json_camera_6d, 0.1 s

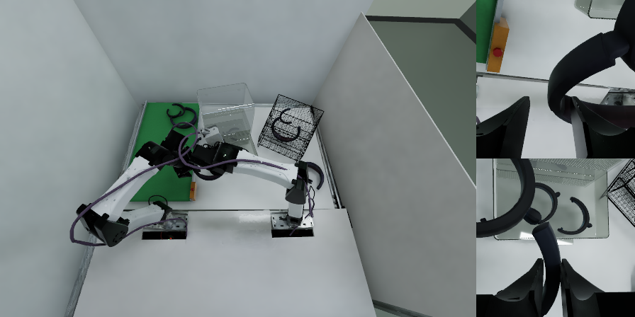R -58 -18 797, -2 -41 91, 93 -33 -13, 14. L -193 54 812, 20 16 97, 86 -49 -10, 39. Camera 964, 4 -47 -88
{"right": {"position": [-0.058, -0.018, 0.797], "rotation": [-0.360, -0.846, -0.393, 0.933, -0.335, -0.133], "gripper": 0.014}, "left": {"position": [-0.193, 0.054, 0.812], "rotation": [-0.460, -0.855, 0.239, 0.864, -0.493, -0.101], "gripper": 0.039}}

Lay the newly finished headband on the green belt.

{"right": {"position": [-0.058, -0.018, 0.798], "rotation": [-0.360, -0.846, -0.393, 0.933, -0.335, -0.133], "gripper": 0.000}, "left": {"position": [-0.189, 0.049, 0.821], "rotation": [-0.490, -0.841, 0.228, 0.843, -0.524, -0.121], "gripper": 0.036}}
